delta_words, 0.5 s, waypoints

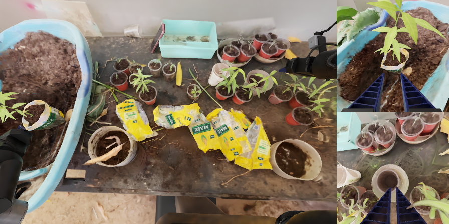R 488 539 377, -9 82 56, 98 15 -8, 12. L -477 442 93, -55 53 65, 76 0 65, 35. Camera 732, 0 94 33, 100 0 0

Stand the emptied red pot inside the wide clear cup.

R left 2 up 63 near 5 tipaway 1 close 1 L right 0 tipaway 0 open 1
